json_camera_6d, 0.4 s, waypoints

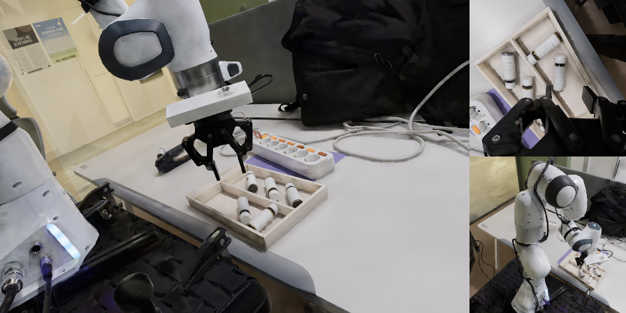R -9 29 624, 29 88 39, -95 29 5, 50. Camera 373, -29 -88 -38
{"arm": {"position": [-0.009, 0.029, 0.624], "rotation": [0.070, 0.385, -0.920, -0.955, 0.293, 0.050], "gripper": 0.050}}

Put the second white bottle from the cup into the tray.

{"arm": {"position": [0.004, -0.038, 0.745], "rotation": [0.080, 0.384, -0.920, -0.956, 0.292, 0.038], "gripper": 0.050}}
